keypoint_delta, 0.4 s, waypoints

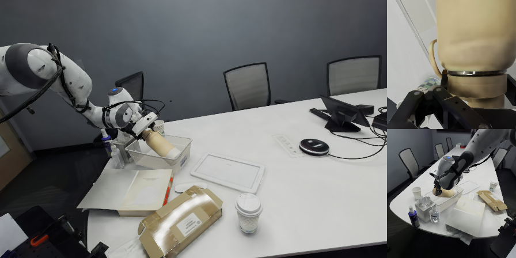R -320 513 943, 14 91 39, -73 37 -58, 69. Camera 653, -6 47 88, 99 12 0

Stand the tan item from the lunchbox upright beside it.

R561423434418495517463451578
